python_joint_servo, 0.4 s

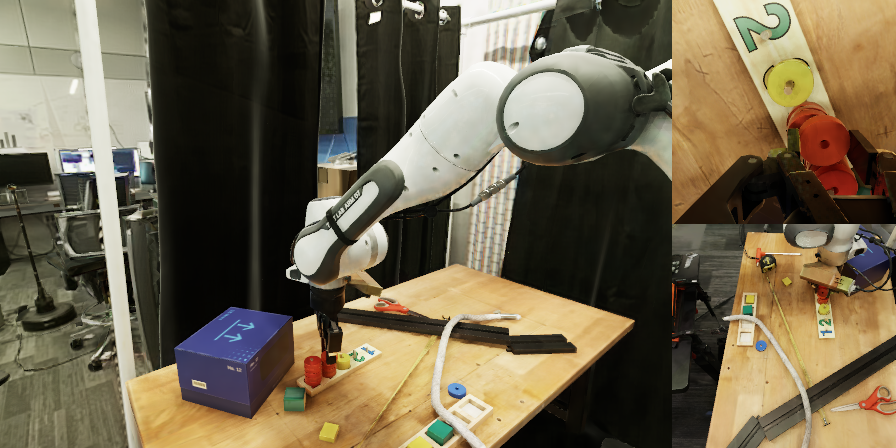R joints 0 39 -1 -97 2 136 -63, 675 -4 65, -1 0 -100, -88 48 1, 36. Camera 143 480 537, 70 -67 -24, -70 -71 -2
arm.servo_j([0.002, 0.679, -0.016, -1.699, 0.041, 2.370, -1.107])
arm.gripper.move(0.036)

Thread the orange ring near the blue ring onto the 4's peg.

arm.servo_j([0.000, 0.657, -0.017, -1.721, 0.041, 2.382, -1.107])
arm.gripper.move(0.026)
